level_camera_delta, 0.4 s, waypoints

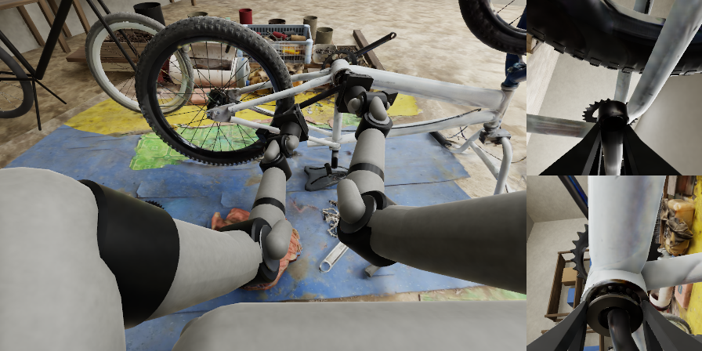R 234 345 712, -1 1 100, -9 100 -2, 43. L 94 416 680, 25 -13 96, -46 -89 0, 16. Base. Camera 786, -1 72 70, 100 1 0

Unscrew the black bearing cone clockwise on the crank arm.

R499500500500500500523 L500500500500500500493 B500500500
